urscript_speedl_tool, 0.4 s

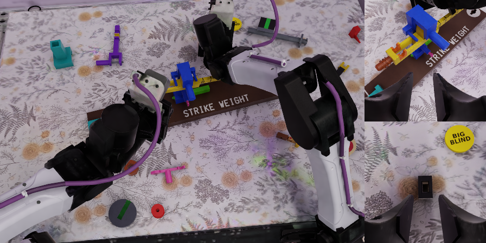R 84 774 605, 8 49 87, 100 0 -9, 36. L -47 631 327, 46 32 83, 87 0 -49, 26. Camera 813, -1 91 42, 100 1 0

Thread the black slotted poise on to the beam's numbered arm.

speedl(in_tool([-0.002, 0.000, 0.047, 0.03, -0.02, -0.02]), a=5) # right
rq_move(146) # right
speedl(in_tool([0.002, 0.000, 0.000, 0.00, 0.00, 0.00]), a=5) # left
rq_move(175) # left
